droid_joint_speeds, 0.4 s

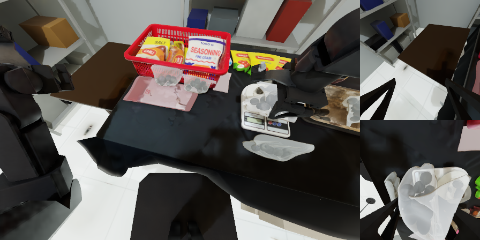R joints -112 59 118 -130 -87 4 76, 411 -229 131, 9 -2 -100, 95 -29 10, 67. L joints 11 -27 19 127 10 6 -89, 497 421 147, 75 38 -54, 34 -92 -18, 99. Torso joints 140. Base. Camera 217 25 380, 51 0 -86, 1 -100 0

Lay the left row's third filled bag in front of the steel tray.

[-0.06, 0.56, -0.05, 0.00, 0.10, 0.55, 0.19, 0.74, 0.00, 0.00, 0.00, 0.00, 0.00, 0.00, 0.00, 0.01, 0.000, 0.000, 0.000, 0.000]
